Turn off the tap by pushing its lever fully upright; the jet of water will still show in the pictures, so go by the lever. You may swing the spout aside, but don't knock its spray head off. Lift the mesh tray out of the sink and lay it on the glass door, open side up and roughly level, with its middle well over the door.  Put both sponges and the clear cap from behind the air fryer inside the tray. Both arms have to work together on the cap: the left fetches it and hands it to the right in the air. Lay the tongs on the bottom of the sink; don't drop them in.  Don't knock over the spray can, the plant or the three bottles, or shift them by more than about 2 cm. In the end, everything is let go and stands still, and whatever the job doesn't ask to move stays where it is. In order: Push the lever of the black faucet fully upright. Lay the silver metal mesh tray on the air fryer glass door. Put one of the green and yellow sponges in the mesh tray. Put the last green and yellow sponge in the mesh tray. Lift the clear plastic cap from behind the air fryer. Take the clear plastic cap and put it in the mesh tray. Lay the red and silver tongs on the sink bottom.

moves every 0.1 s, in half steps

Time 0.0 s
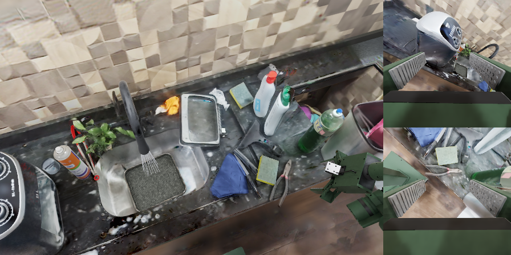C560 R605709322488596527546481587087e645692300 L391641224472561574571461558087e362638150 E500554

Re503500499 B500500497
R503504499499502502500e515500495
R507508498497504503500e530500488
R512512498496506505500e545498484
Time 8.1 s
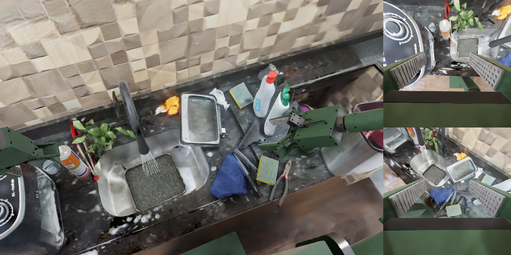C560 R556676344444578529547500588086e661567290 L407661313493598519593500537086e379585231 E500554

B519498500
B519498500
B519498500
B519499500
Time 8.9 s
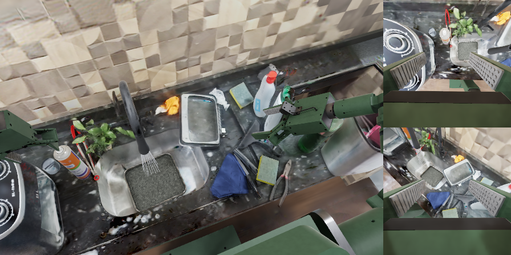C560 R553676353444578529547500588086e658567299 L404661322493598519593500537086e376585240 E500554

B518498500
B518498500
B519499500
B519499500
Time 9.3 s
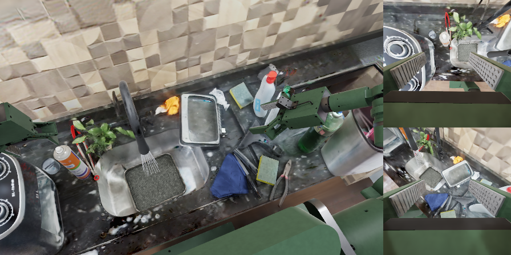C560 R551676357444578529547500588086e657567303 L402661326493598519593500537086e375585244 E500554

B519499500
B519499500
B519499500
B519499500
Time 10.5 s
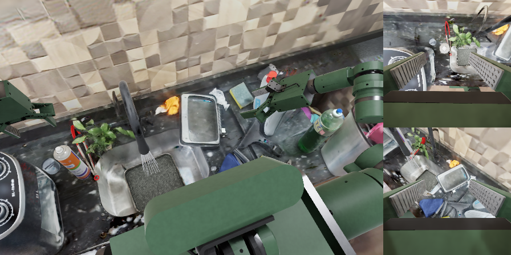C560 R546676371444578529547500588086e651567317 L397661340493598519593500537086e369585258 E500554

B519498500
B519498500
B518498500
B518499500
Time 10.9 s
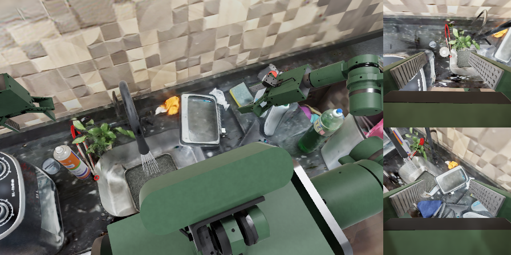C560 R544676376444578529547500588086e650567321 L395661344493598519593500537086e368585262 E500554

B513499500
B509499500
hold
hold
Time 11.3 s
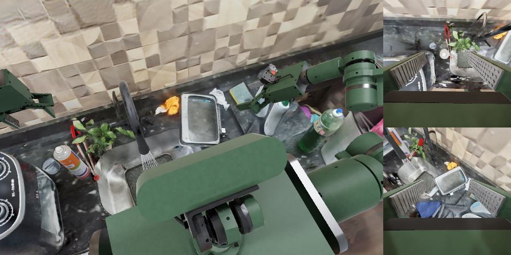C560 R543676378444578529547500588086e649567324 L395661347493598519593500537086e367585265 E500554

hold
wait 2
R500500500500500500460
R500500500500500500460
R500500500500500500460
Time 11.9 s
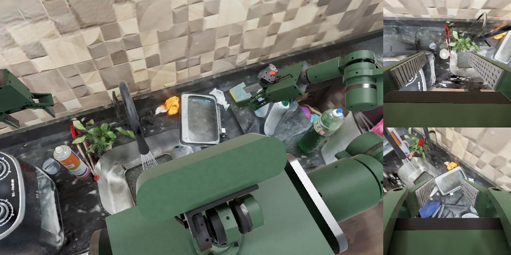C560 R543676378444578529547500588047e649567324 L395661347493598519593500537086e367585265 E500554

R500500500500500500460
R500500500500500500463
R500502500500500500477
R500502500500498500496
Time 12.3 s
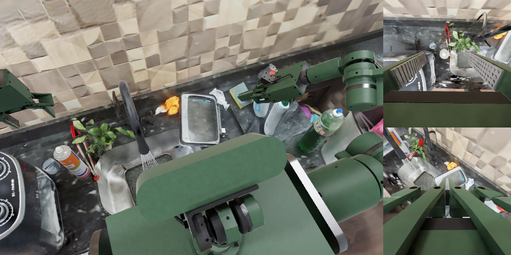C560 R543676378444578529547500588000e649567324 L395661347493598519593500537086e367585265 E500554

hold
hold
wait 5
R501504503e494496500
R505514509500502494500e486494509
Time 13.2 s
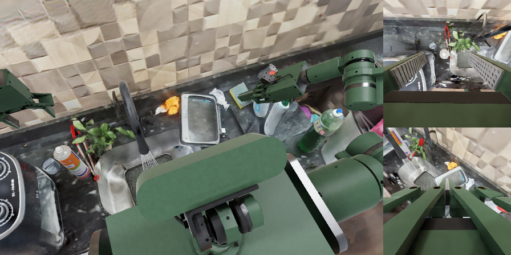C560 R544677379445578529547500588000e648568325 L395661347493598519593500537086e367585265 E500554

R513528516499502487500e475494525
R515540521498502482500e466494538
R519550529501502477500e454496551
R518558535499502474500e444500562
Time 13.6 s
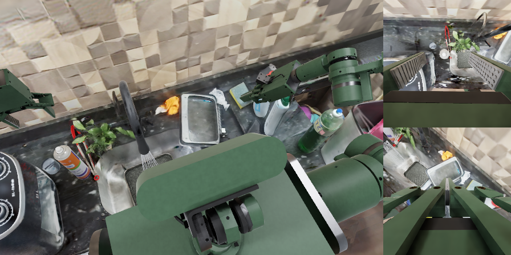C560 R548686385458586530548492588000e640567334 L395661347493598519593500537086e367585265 E500554

R514564540502502473500e433508573
R506568545505500472500e426518580
R496572548506498472500e419530586
R480574546509500478500e414542587
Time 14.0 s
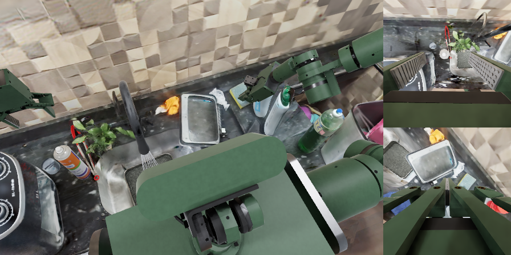C560 R548700396477591535545478587000e623572352 L395661347493598519593500537086e367585265 E500554

R461576545512500481500e409558589
R440578539511498487500e410574587
R418580528512496496500e411590579
R401578513512498503500e412602571
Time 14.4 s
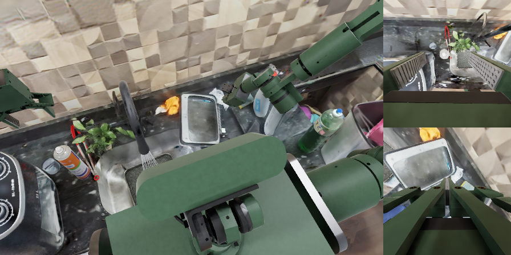C560 R536714404483589543542467584000e606586368 L395661347493598519593500537086e367585265 E500554

R385576498511500511500e416614560
R374574483508500518500e422622547
R367568467506502524500e426630535
R370558453504506529500e434630519
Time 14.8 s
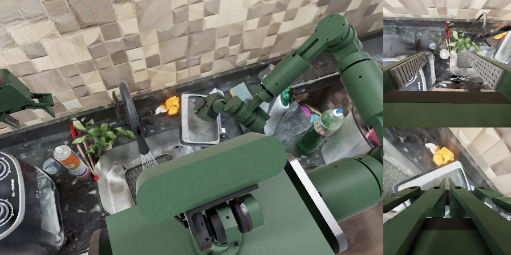C560 R505730401471581551549467580000e587615379 L394661347493598519593500537086e367585265 E500554

R376548445500510532500e440630506
R386536440498512533500e448624495
R397528438496514533500e456616487
R411520441494514532500e461606478
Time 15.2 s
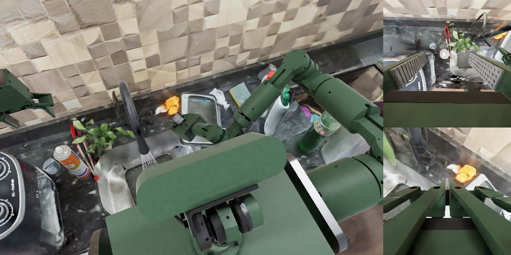C560 R480736390456571554564482575000e576641378 L394661347493598519593500537086e367585265 E500554

R429512451493514529500e473588476
R443506458494516526500e475576475
R457504466494514521500e481560477
R473504475494508515500e491540484
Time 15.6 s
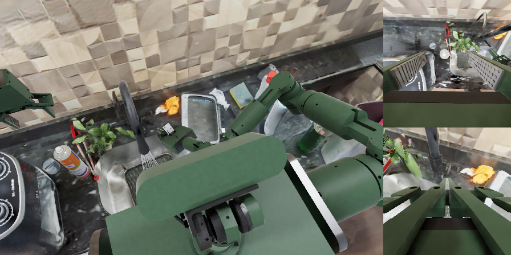C560 R469737382449565556573498568000e571655373 L394661347493598519593500537086e367585265 E500554

R486502486497504507500e495524490
R495502496e497508497
hold
hold
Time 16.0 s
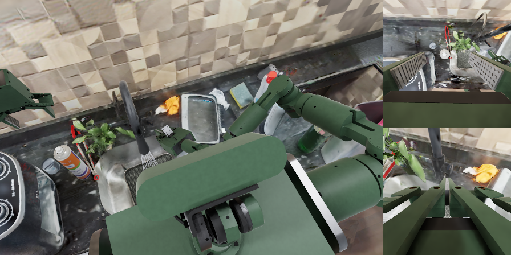C560 R468738380449565556574500567000e571658372 L394661347493598519593500537086e367585265 E500554

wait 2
R493502508
R488504515
R484506518
R484506518
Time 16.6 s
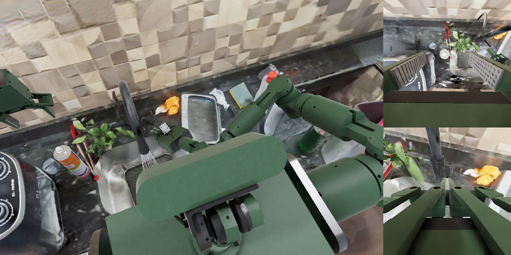C560 R465738384449565557574500567000e570657372 L394661347493598519593500537086e367585265 E500554

R485504518e486482499
R485504518e486478499
R487496521
R491492518
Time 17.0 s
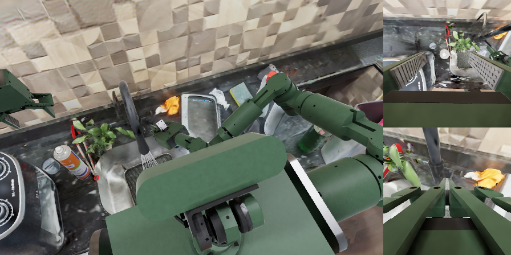C560 R462739387449565556574500567000e568654372 L394661347493598519593500537086e367585265 E500554

R491488518
R493486517
R493486517e492470503
R493488517e492468503
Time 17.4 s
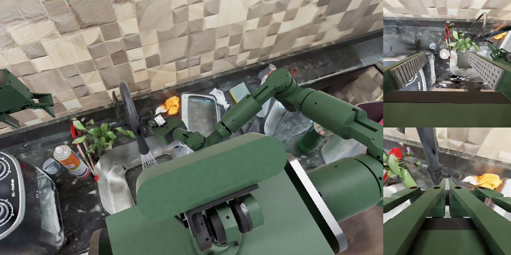C560 R460736391449565556574500567000e567651373 L394661347493598519593500537086e367585265 E500554

R495488517
R496492516
R495496513
R496496511
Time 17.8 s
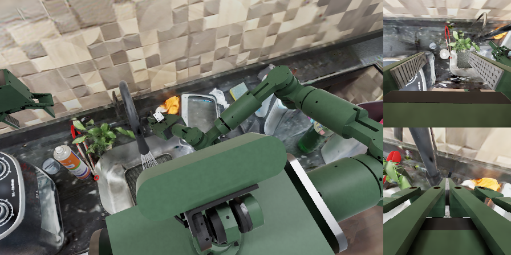C560 R459735394449565556574500567000e567648373 L394661347493598519593500537086e367585265 E500554

R496496511e494482500
R496496511e494480500
R499496508
R500498504
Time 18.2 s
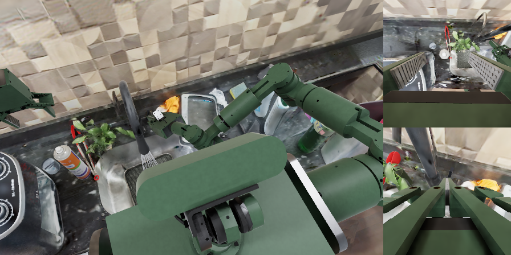C560 R459734395449565556574500567000e566645373 L395661347493598519593500537086e367585265 E500554

R503492493496504499514
R507486483493508495509
R504486478492508493514
R502486477492508493506e477464489
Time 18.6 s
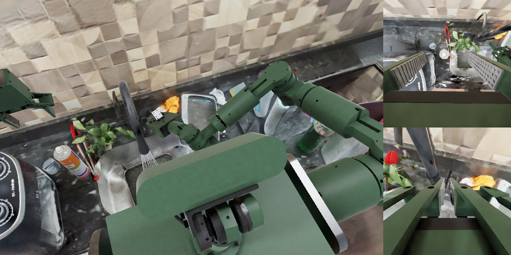C560 R460732392455570556578500563011e564642372 L395661347493598519593500537086e367585265 E500554

R504484478492506493513e477460489
R505482481492506493510
R504484478491506494514
R504486478491508494510
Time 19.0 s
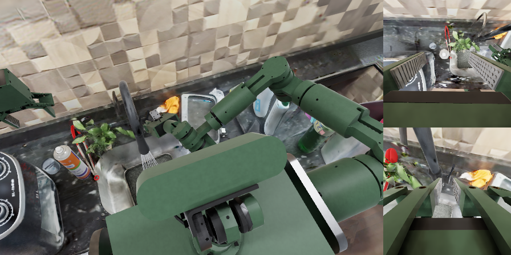C560 R462729387462576553581500558025e560636370 L395661347493598519593500537086e367585265 E500554

R503492488495504496507e485474490
R500498496e491480494
hold
hold
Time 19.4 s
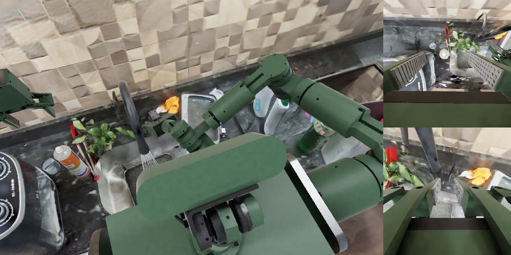C560 R462728386463577552582500558029e558633368 L395661347493598519593500537086e367585265 E500554

hold
R503514493499500497500e495502496
R513554473492500493500e485508488
R529600449485500488500e476514480
R548634433481502484500e466518472
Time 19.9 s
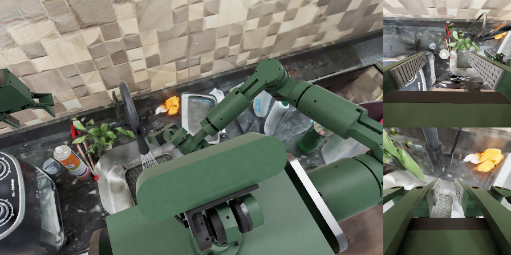C560 R467744378469583546582499557029e554635365 L395661347493598519593500537086e367585265 E500554

R561648427479504483500e461522463
R569648433481506482500e459526456
R573642439481510482500e457528451
R565622450484514487500e460524450
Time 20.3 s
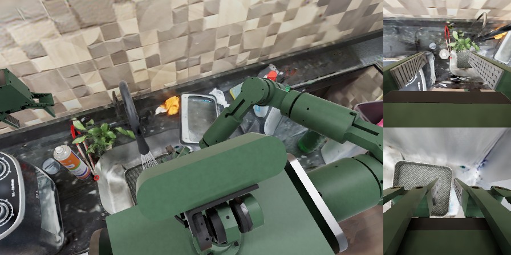C560 R482775363483593533586497551029e545640356 L395661347493598519593500537086e367585265 E500554

R552596467488514493500e465522452
R534574479491512496500e471518454
R520556488494510500500e477516461
R507536492497508503500e483512472
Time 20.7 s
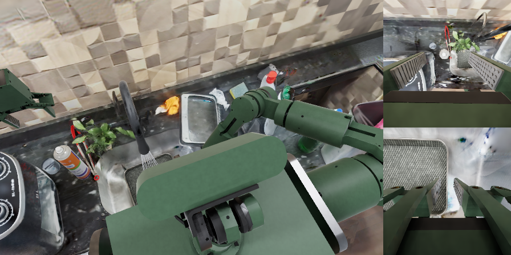C560 R488790359487595528590499543029e539644347 L395661347493598519593500537086e367585265 E500554

R503518497e491506484
R501506498e496502494
hold
hold
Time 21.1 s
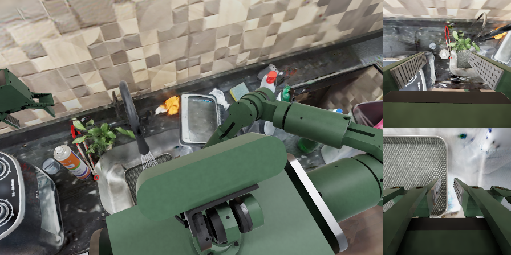C560 R489792359487595528590500543029e538645345 L395661347493598519593500537086e367585265 E500554

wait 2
R499512504
R497522507
R497524507
R497524507e515536512
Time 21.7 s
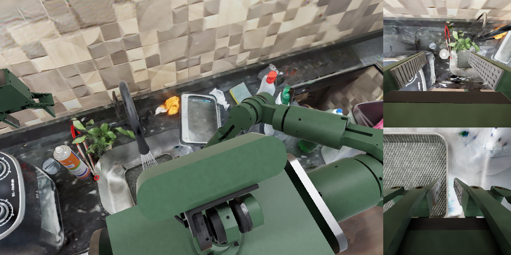C560 R488796360487595529590500543029e539650345 L395661347493598519593500537086e367585265 E500554

R499514504e516526515
R500514500
R499520502
R500512500
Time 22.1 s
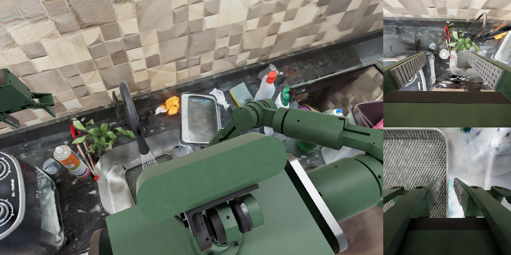C560 R488799361487595528591500542029e541655346 L395661347493598519593500537086e367585265 E500554

R500510500
R499516502
R502514501e512520507
R502512501e512520509
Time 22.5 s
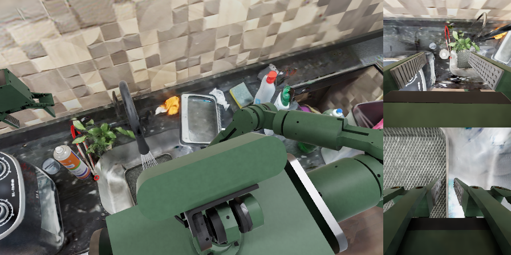C560 R487802361487595528591500542029e543658346 L395661347493598519593500537086e367585265 E500554

R500514500
R500512500
R500508500
R500504500500498500471
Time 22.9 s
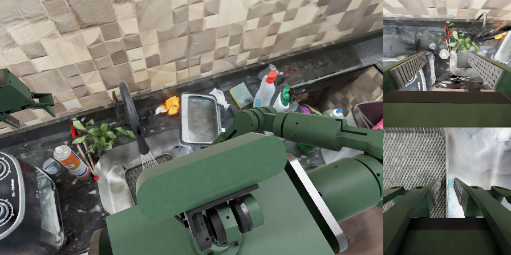C560 R487804361487595528590500543023e543661346 L395661347493598519593500537086e367585265 E500554

R500502500500498500471
R500500500500500500482
hold
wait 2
R500488500
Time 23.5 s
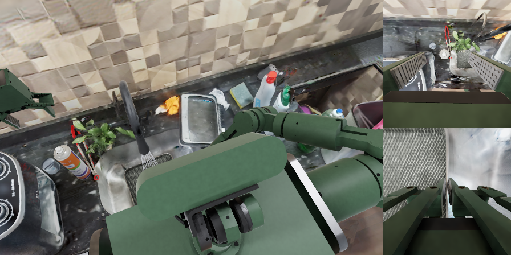C560 R487804361487595528591500542005e543661346 L395661347493598519593500537086e367585265 E500554

R500478500
R499476502
R499474502e506482517
R499484502e508492514
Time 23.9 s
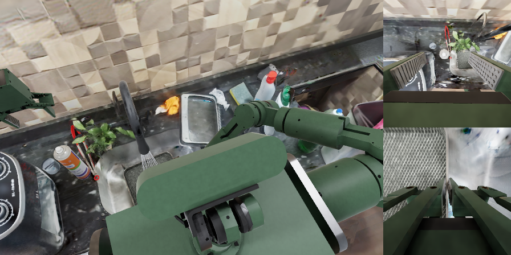C560 R488799361487595528590500544005e543656349 L395661347493598519593500537086e367585265 E500554

hold
hold
hold
R498494499e499494502
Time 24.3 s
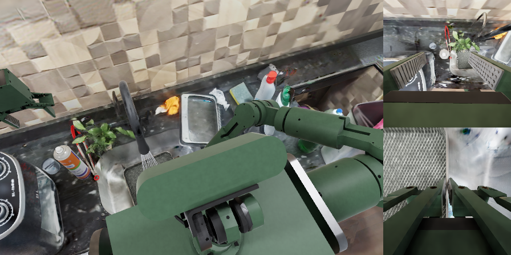C560 R488798361487595528590500543005e544654349 L395661347493598519593500537086e367585265 E500554

R497476503498502499496e497476507
R493452508494502500496e494450510
R489430506493502502496e491424512
R491410505494504500496e492406510
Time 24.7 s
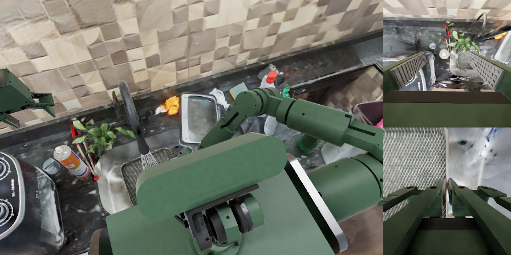C560 R487789362487596525591502542005e543645351 L395661347493598519593500537086e367585265 E500554

R494396498494504500496e495390502
R500386489493502502496e498378493
R509382482494500500496e503372482
R517382474494502498496e508374469
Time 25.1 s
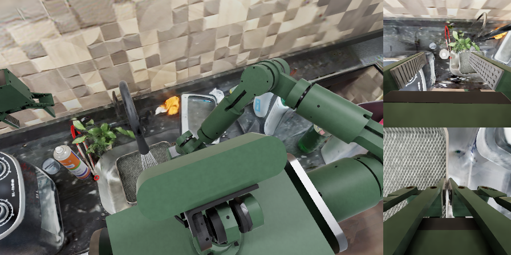C560 R488762357489598518592503539005e542616349 L395661347493598519593500537086e367585265 E500554

R523390468494502498496e512380458
R533400466e515388450
R537414465498502499496e517402445
R538430468e517420445
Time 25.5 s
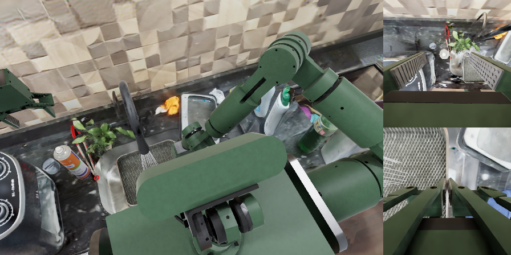C560 R495743350490598515592504538005e545595340 L395661347493598519593500537086e367585265 E500554

R535444475501502498496e517438451
R529462481e513458462
R515478489e507476477
R505492498e502492490
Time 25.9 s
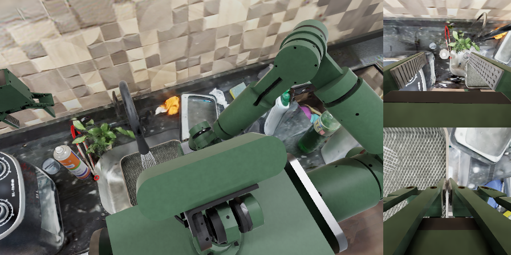C560 R501734345491598515593503537005e548585331 L395661347493598519593500537086e367585265 E500554

hold
hold
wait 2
R519502512501500498496e501496496
R566500539503498497496e510480485
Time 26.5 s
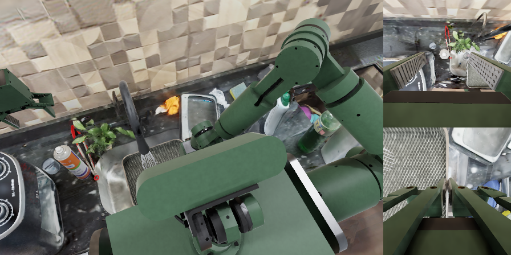C560 R503735346491598515593502537005e548584331 L395661347493598519593500537086e367585265 E500554

R612492572506500496496e522464472
R632478595509506499496e527458465
R617466591512508503496e527462465
R576470562512508503496e518476475
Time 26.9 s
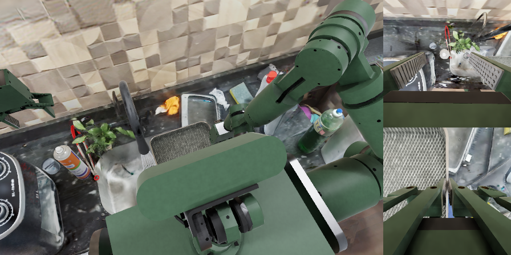C560 R529730365492597522594500535005e554576324 L394661347493598519593500537086e367585265 E500554

R527486524506504502496e508490490
R507498503
hold
hold
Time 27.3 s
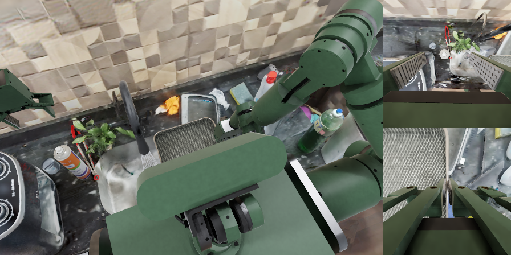C560 R531729366492597524594500534005e555575324 L395661347493598519593500537086e367585265 E500554

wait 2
R499508519499506504496e501508520
R505528569497518512496e498528559
R526552624500528515496e494556592
R557566656508532514496e494576603
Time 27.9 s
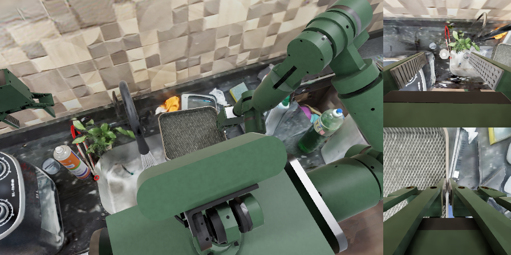C560 R535736387486595527598509519005e554582336 L395661347493598519593500537086e367585265 E500554

R573564649512528509496e498578592
R563544602509520504496e502556561
R530518540504508501496e501524524
R505504504
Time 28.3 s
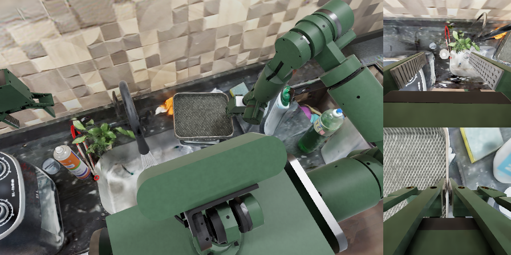C560 R544743404487593533599511508005e554592347 L395661347493598519593500537086e367585265 E500554

hold
hold
hold
R500508500
R500516500
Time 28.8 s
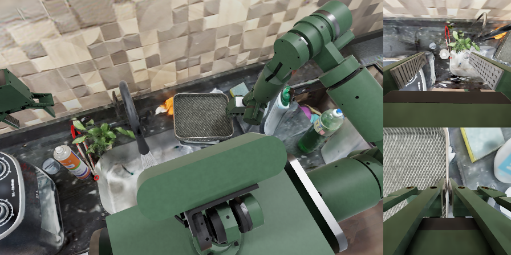C560 R544745404487593533599511508005e553593347 L395661347493598519593500537086e367585265 E500554

R500518500
R501518498
R501518498
R500518500
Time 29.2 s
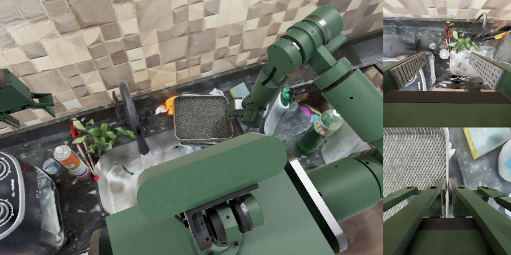C560 R545748404487593533599511508005e551597348 L395661347493598519593500537086e367585265 E500554

R500518500
R500518500
R500510500500500500526
R500502500500498500526e490506492
